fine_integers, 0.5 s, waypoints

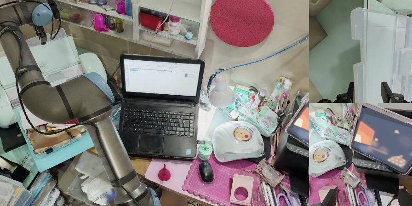R 377 -339 422, 47 0 -88, -2 -100 -1, 87. L 694 802 312, 13 17 -98, -69 -69 -21, 41. Camera -229 50 1174, 62 16 -77, 24 -97 0
37694,-33914,42227,-30412,344,-7557,8735,69367,80193,31239,-27132,11146,-885,4100

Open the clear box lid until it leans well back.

37695,-33913,42230,-30411,344,-7558,8736,69554,80460,30951,-27136,11149,-883,4158
